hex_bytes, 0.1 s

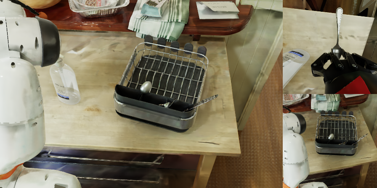R -500 984 768, -2 99 -10, -100 -2 -1, 40. Camera 1050, 0 78 62, 100 0 0

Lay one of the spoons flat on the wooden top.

7F87FE83E800800800FF1
